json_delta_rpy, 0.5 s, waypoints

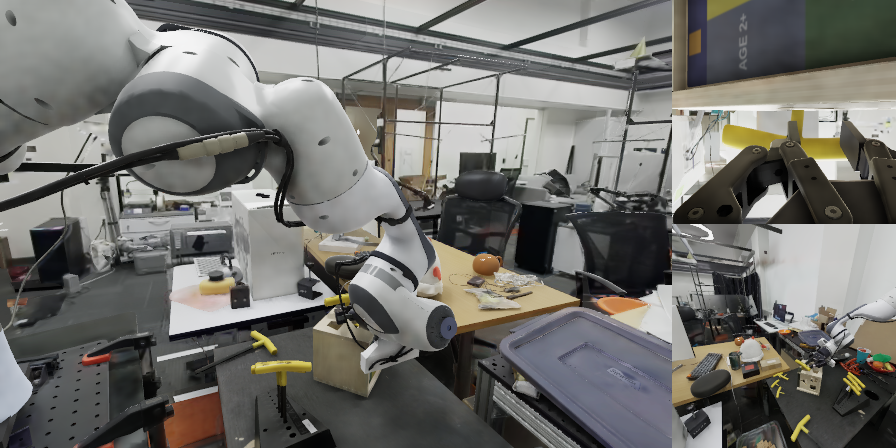R 646 58 162, 16 93 -33, -98 18 1, 38. Camera 183 -544 547, 57 80 -21, 82 -58 0

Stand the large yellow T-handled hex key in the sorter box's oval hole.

{"arm": {"position": {"x": -10.2, "y": -58.0, "z": 55.9}, "rotation": {"roll": -0.9, "pitch": 0.4, "yaw": 0.2}, "grip": 0.45}}
